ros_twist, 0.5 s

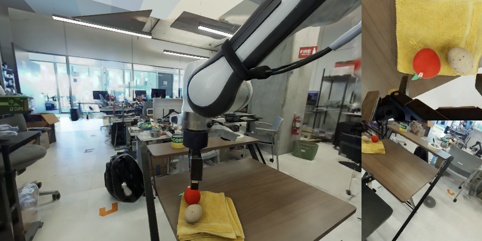R 627 306 114, 1 -1 -100, -91 42 -1, 89. Camera 266 513 372, 90 -39 -17, -39 -92 3

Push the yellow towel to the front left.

twist: {linear: {x: 0.030, y: 0.064, z: -0.051}, angular: {x: 0.00, y: 0.02, z: -0.04}}
gripper: {position: 0.089}
